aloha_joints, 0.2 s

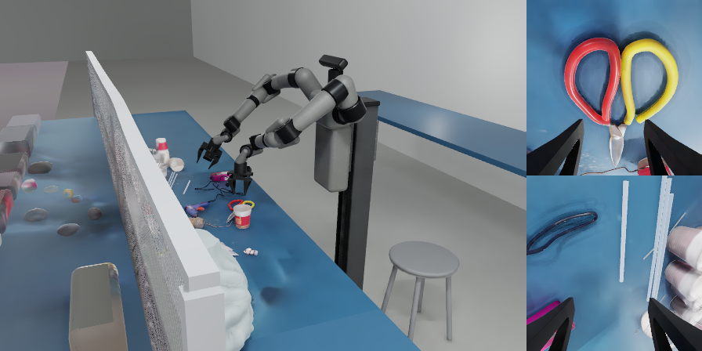R joints -52 70 -71 -103 8 44 -20, 449 -404 126, 42 -27 -87, 81 -32 49, 59. L joints -57 -6 -92 -84 -24 55 -71, 357 -135 67, 10 14 -98, -81 59 0, 49. Camera 938 1687 843, -33 -88 -34, -93 36 0
[-0.988, -0.106, -1.598, -1.458, -0.427, 0.952, -1.241, 0.54, -0.909, 1.220, -1.233, -1.797, 0.132, 0.772, -0.346, 0.66]

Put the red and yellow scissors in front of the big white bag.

[-0.916, -0.125, -1.626, -1.379, -0.448, 0.914, -1.202, 0.56, -0.909, 1.220, -1.233, -1.797, 0.132, 0.772, -0.346, 0.67]
